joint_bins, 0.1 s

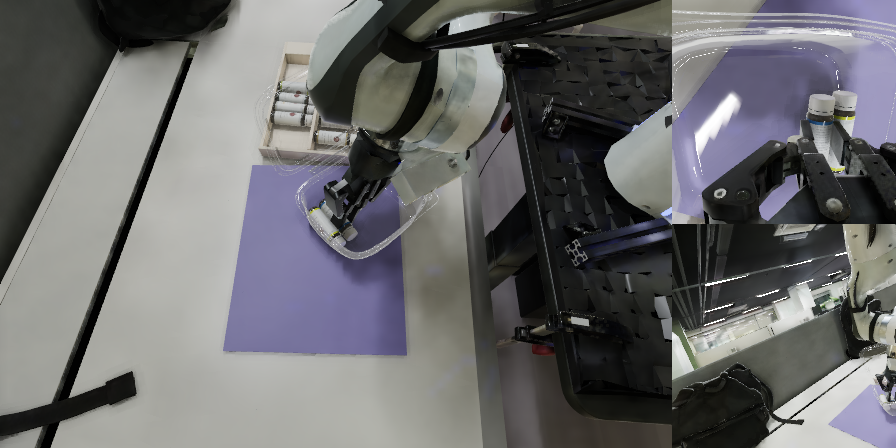R joints 57 40 -44 -140 117 143 -42, 459 65 30, 30 28 -91, 67 62 41, 23. Camera 452 351 566, 3 -45 -89, -100 -7 0

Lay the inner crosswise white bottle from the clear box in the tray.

129 124 126 125 126 129 128 0
